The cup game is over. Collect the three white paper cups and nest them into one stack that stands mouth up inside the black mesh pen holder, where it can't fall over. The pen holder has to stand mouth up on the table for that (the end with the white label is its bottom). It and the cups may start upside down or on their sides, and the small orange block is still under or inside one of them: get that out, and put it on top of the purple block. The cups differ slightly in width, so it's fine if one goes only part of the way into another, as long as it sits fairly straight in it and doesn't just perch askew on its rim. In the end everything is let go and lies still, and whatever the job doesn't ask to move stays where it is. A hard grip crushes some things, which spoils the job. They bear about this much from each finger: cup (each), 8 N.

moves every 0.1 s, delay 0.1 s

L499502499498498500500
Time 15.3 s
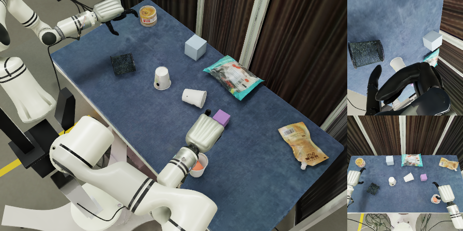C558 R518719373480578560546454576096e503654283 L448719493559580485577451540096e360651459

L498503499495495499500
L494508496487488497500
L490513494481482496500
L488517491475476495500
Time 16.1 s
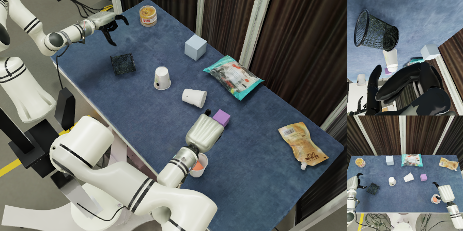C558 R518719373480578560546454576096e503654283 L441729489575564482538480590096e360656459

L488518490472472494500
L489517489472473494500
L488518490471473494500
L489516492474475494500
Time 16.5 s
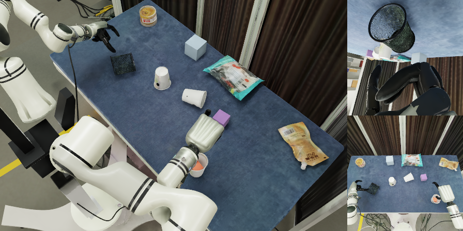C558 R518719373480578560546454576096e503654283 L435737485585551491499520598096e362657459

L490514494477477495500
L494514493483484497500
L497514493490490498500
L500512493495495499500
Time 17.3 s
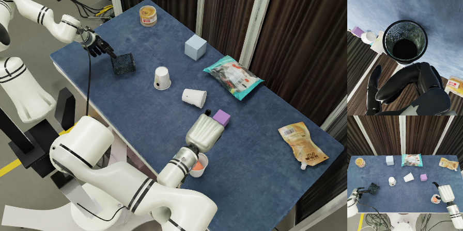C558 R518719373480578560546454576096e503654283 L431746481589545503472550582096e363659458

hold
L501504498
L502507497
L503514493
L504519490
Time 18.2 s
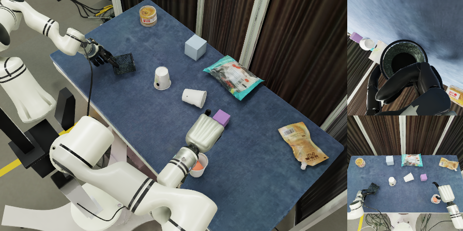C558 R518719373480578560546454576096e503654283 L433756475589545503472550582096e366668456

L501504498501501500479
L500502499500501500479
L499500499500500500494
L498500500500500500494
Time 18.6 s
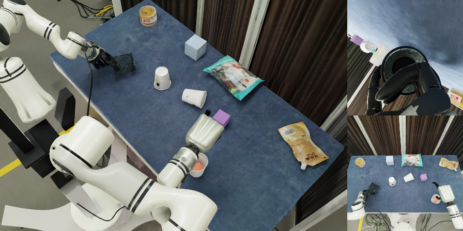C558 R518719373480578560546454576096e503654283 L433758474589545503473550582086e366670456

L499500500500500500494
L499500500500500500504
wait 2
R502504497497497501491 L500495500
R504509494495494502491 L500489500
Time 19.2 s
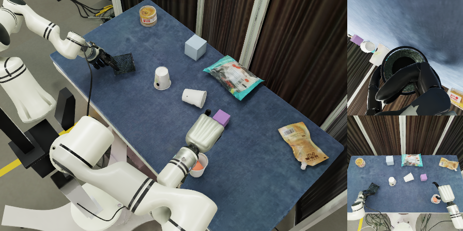C558 R518719372479578559546454577095e503652283 L433758474589545503473550582086e366669456

R510522484487486504500 L505478495496496500500
R513532477480479506500 L511471490492492500500
R519538471475475504500 L522470479484484499500
R518541470474473505500 L529473469476477499500
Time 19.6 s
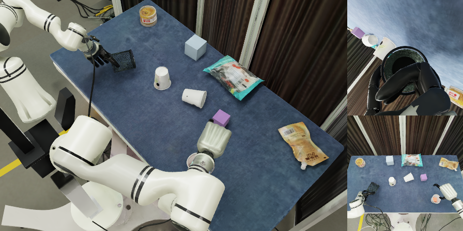C558 R522729366460584537530474592089e507640289 L435750470589546507464557574086e370665458

R513535476480479503500 L536474461472473499500
R504527483486485501500 L537474459470471499500
R495517493493492501500 L538477457468471499500
R496509498498497499500 L537480457468471499500
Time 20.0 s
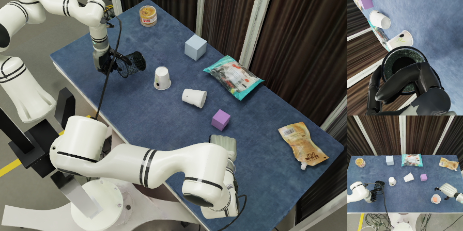C558 R526741358450586504506499600089e511636299 L448739455583551523444579526086e384664458

R497504500 L537485456468471499500
R499501499 L536488456468471499500
R500500500 L536493456468471500500
L536496456469471499500
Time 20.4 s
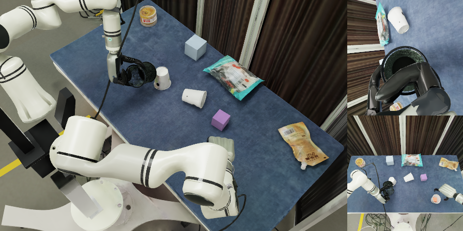C558 R525743357450587502505500600089e511637300 L463734438571564531447577464086e394668454

L536500457469471499500
L536504457468471499500
L535509457468470499500
L535511457468470498500
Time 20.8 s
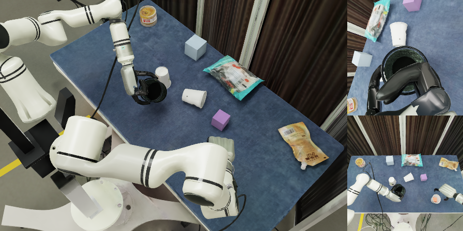C558 R525743357450587502505500600089e511637300 L477735421557577527474549417086e395680446

L534512459469471499500
L533512460471472499500
L525512469478479499500e490523472
L517511478485486499500e493510488
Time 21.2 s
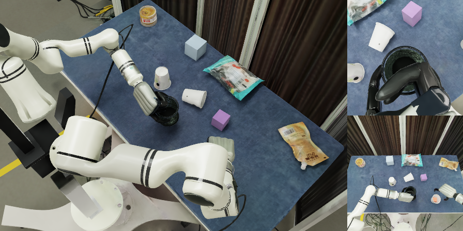C558 R525743357450587502505500600089e511637300 L490740405550585515512510401086e391696433

L507510492492493501500
L501507497497498501500
L501502499
L501500498e499498504
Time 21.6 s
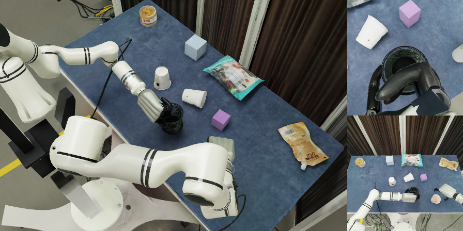C558 R525743357450587502505500600089e511637300 L493743401549587511521500402086e390698430

Le499498504
hold
hold
hold
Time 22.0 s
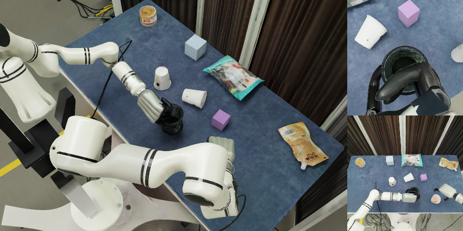C558 R525743357450587502505500600089e511638299 L493743401549587510521500402086e390698431

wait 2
Re496503486
Re491507472
Re488510468
R502499499e486513468
R504503494e483517466
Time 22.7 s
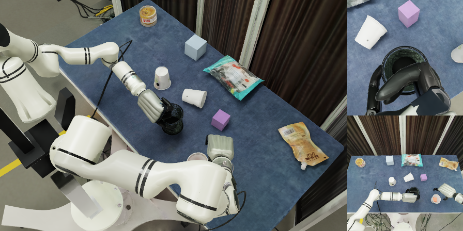C558 R523742360449586503503498600089e508640291 L493743401549587510521500402086e390698431

R507506488497503499500e480521465
R510504488497504498500e477524464
R512501492498504498500e478523468
R511500494499503498500
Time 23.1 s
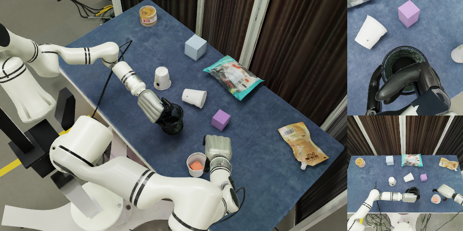C558 R522743359448586502502499600089e505644285 L493743401549587510521500402086e390698431

R513500493499504498500
R513500493499504498500e483517477
R511500494499504499500e483517477
R513500493498504497500
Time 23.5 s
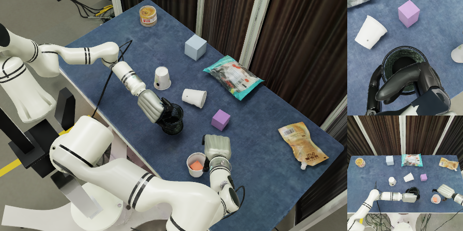C558 R521743359448585502501498600089e504645283 L493743401549587510521500402086e390698431

R516500492498505497500
R515500492499505498500e487511483
R515500492499505498500e487511483
R516500491498505497500
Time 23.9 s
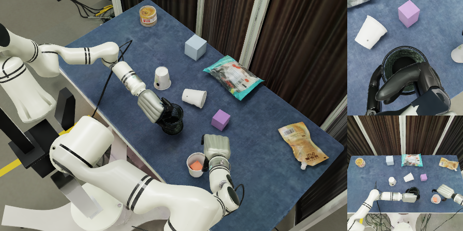C558 R520743360447585502501498600089e503647282 L493743401549587510521500402086e390698431

R518500491498505496500
R513497497500503497500
R508497499
R505499498
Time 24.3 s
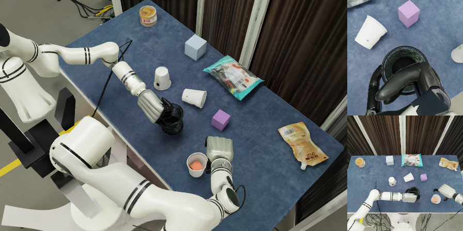C558 R524743358449586502504500600089e501648279 L493743401549587510521500402086e390698431

R503500499
hold
hold
hold
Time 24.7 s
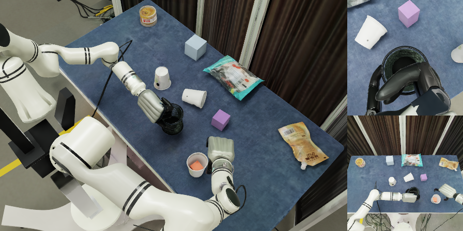C558 R524743357450587503505500600089e501649278 L493743401549587510521500402086e390697431

hold
hold
R498502500 L501503500500500501500
R496505499 L502506501500499502500
R490510499 L501512501
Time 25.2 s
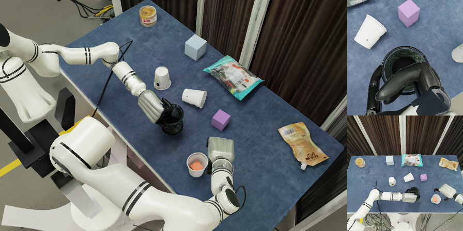C558 R524744357450587503505500600089e500649278 L493744401548587511521500402086e390697431

R486513500e499506500 L500517499e508496503
R484514501e499507501 L500514497e507495505
R484514502 L499511500
R488511501 L500505501
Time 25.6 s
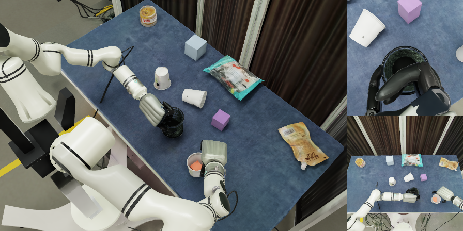C558 R519749357451587502504500600089e499652277 L494750401547587511522501402086e392696432

R493507500
R497503501500500500471 L500500498499501500515
R498501501500500500471 L499500498499501500515e501497504
R500500500500500500491 L499500498500500500505e500497504
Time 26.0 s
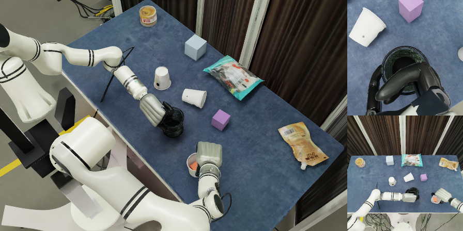C558 R516752357450587503505500600065e498655277 L494750401547587510521500402088e393696432

hold
hold
hold
hold
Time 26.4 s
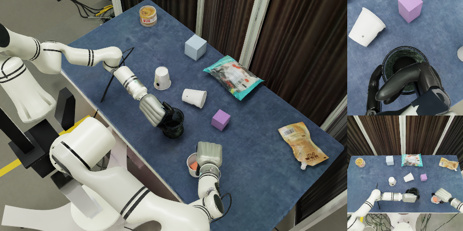C558 R516752357450587503505500600059e498655277 L494750401547587511521500402090e393696432

hold
hold
hold
hold
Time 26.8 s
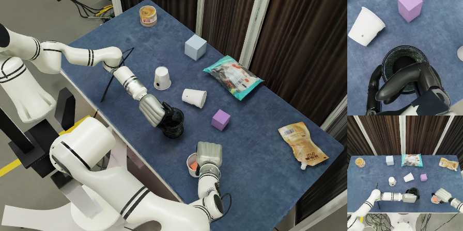C558 R516752357450587503505500600059e498655277 L494751401547587511521500402090e392695433

hold
R500494500 L496497499
R500489500 L491494498
R496479506500502502500 L479490498498499501500
R492471510499504504500 L470486499496497501500
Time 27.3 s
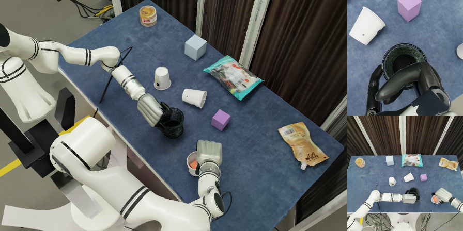C558 R516748358449586503505500600059e498652276 L491748400547588510522499402090e388696433

R482467523498507507500 L466489507488491502500e454501504
R475469532497510510500 L466494515481485503500e454502496
R468466540497512513500 L468502525473479506480
R467466541496514515500 L471505528469477506480
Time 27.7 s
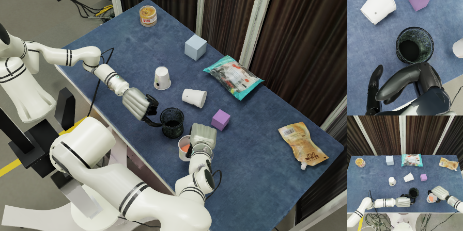C558 R507735369439579507517504598059e500646277 L478744404543590498537481409088e371697433

R465467543496515515500 L473506530467475506492
R464468544496515515500 L474506530466475506500
R463471545496515516500 L474506530467475505500e476503478
R463474546495516517500 L474506530468475505500e476500479
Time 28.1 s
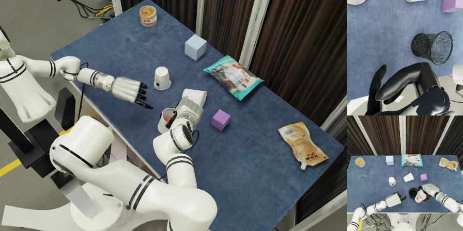C558 R492721387425563520537516591059e505651287 L467746416541586470566449445075e359701422

R461481547495518519500 L473507529467476506500
R460486548495518520500 L473508531467475506500
R461500549494520523500 L474506530468475506500
R461510550493523525500 L474506529468475506500
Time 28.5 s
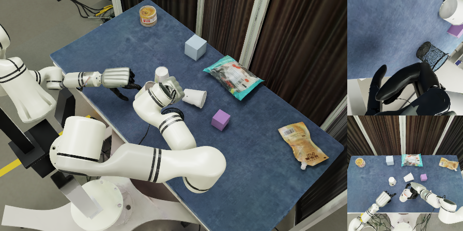C558 R476714408417539540554536577059e511660314 L456749428549569447581442500075e349700412

R464527544492523526500 L473507530468475506500
R467538540493523525500 L473508530468476506500e485494468
R474549535493523524500 L473507530468476507500e486493471
R476553531495521523500 L473507533470475507500
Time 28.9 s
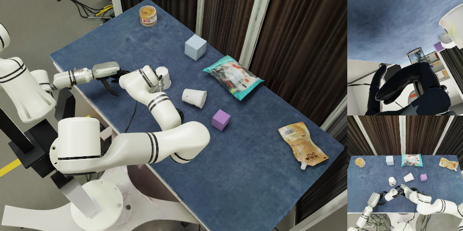C558 R462726427426513566557564551059e503674335 L445751440565544438576463553075e341698402

R482551525496519520500 L475507529473478507500
R485546521496517518500 L477507524475481506500
R491530514497511512500e488507509 L485504515484488504500
R495517508499506507500e499497508 L491503508492493503500
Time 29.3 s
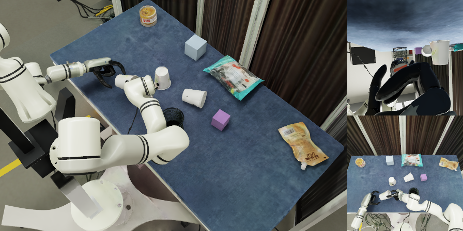C558 R455745437445500583548582532059e491687340 L436753451580527446557495582075e336694399

R498506504 L498500502497497501500e500500498
R499502500
hold
hold
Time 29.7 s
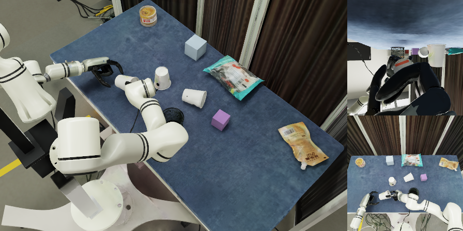C558 R454748439448498585546584530059e491686341 L435754452581526448554500584075e335693399

hold
L503499498
L505499494499500499500
L513496489
L519494486
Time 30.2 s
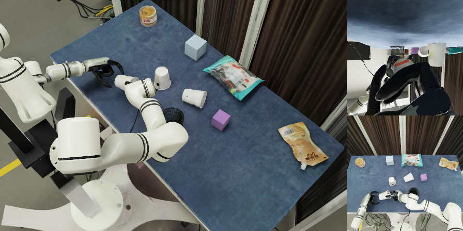C558 R454748439448498585546584530059e491686341 L436753451582526448554500584075e335693398

L518494488
L511497493
L504500497500500500476
L502500498500500500476
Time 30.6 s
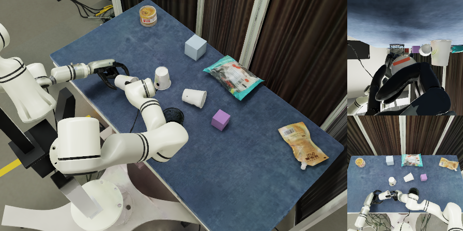C558 R454748439448498585546584530059e491686341 L442751447582525448554500584067e338695396

L500500499500500500493
hold
hold
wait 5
R500500500500500500530
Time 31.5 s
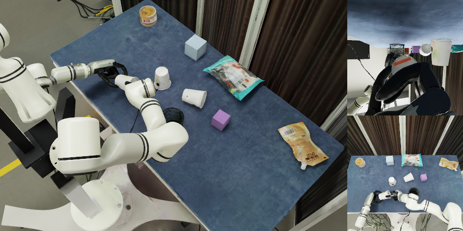C558 R454748439448498585546584530059e491686341 L442751447582525448554500584052e338695395

R500500500500500500530
R500500500500500500515
R500500500500500500505
hold
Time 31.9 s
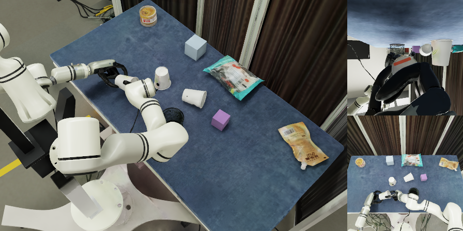C558 R454748439448498585546584530080e491686341 L442751447582525448554500584052e338695395

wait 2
R505499497
R510497494
R520487491501500497500
R525477489503500496500e523483485
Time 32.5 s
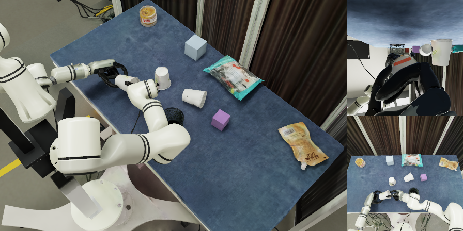C558 R457747437447498585546583531080e493685339 L442751447582525448554500584052e338695395

R524460497509499491500e523480486
R518448504513498486500
R523441504518497480500
R534441500521497476500
